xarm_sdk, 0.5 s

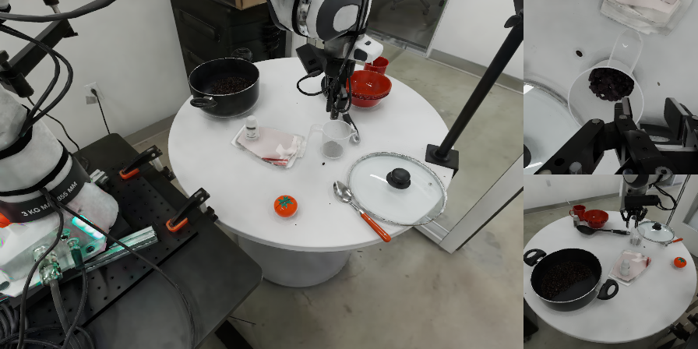R 642 -144 115, -6 -5 -100, 63 77 -8, 37. Camera 49 -466 604, 45 48 -76, 69 -72 -4
arm.set_servo_cartesian([641.8, -143.7, 114.7, -175.7, -0.7, 140.7])
arm.set_gripper_position(355)

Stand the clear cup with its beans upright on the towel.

arm.set_servo_cartesian([644.5, -148.9, 69.2, -175.5, -0.4, 140.7])
arm.set_gripper_position(351)
